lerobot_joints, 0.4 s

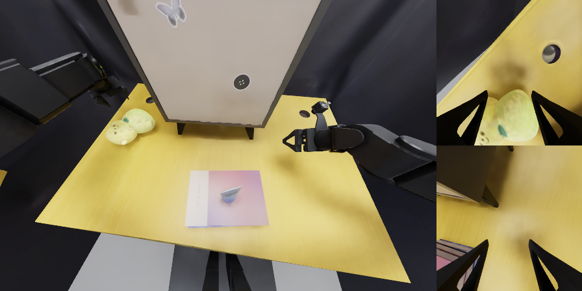R joints -26 64 50 -133 -76 -48 47, 450 -244 137, 48 27 -84, 17 -96 -21, 70. L joints 68 -44 -73 50 86 42 -66, 683 489 115, 17 13 -98, 61 -79 0, 78. Torso joints 88. Base. Camera 221 24 503, 50 0 -87, 0 -100 0
{"right_j1.pos": -26.1, "right_j2.pos": 64.1, "right_j3.pos": 50.4, "right_j4.pos": -133.2, "right_j5.pos": -75.7, "right_j6.pos": -48.1, "right_j7.pos": 46.8, "right_grip.pos": 70, "left_j1.pos": 68.4, "left_j2.pos": -44.2, "left_j3.pos": -73.3, "left_j4.pos": 49.9, "left_j5.pos": 85.6, "left_j6.pos": 41.6, "left_j7.pos": -65.6, "left_grip.pos": 78, "t1.pos": 88.0, "forward.pos": 0.0, "left.pos": 0.0, "turn_left.pos": 0.0}

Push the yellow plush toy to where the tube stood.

{"right_j1.pos": -26.1, "right_j2.pos": 64.1, "right_j3.pos": 50.4, "right_j4.pos": -133.2, "right_j5.pos": -75.7, "right_j6.pos": -48.1, "right_j7.pos": 46.8, "right_grip.pos": 70, "left_j1.pos": 66.5, "left_j2.pos": -41.6, "left_j3.pos": -72.4, "left_j4.pos": 43.6, "left_j5.pos": 86.5, "left_j6.pos": 38.6, "left_j7.pos": -62.9, "left_grip.pos": 79, "t1.pos": 88.0, "forward.pos": 0.0, "left.pos": 0.0, "turn_left.pos": 0.0}
